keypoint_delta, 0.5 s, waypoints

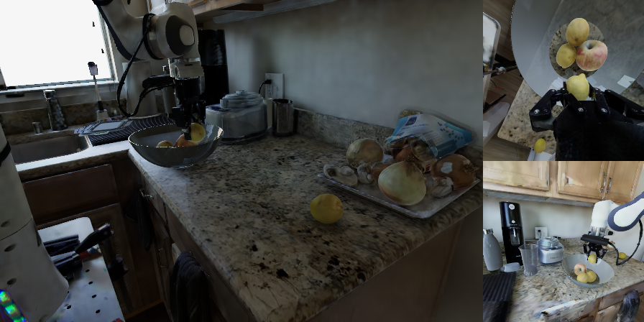R -156 237 838, 1 100 -1, 42 0 91, 50. Camera 345, -2 37 93, 100 4 0

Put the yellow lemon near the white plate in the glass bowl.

R501558503483500469516499536
